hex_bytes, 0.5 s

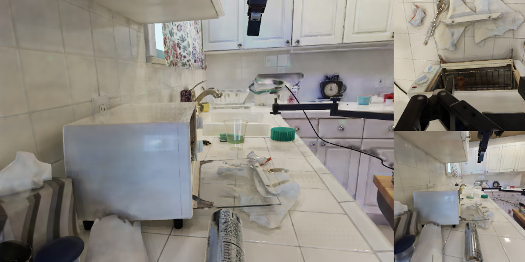R 113 -78 516, -10 98 17, -18 15 -97, 81. Camera 278, -1 22 98, 100 3 0

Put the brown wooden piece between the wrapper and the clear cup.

7A6682DBF74B3F39C43B8
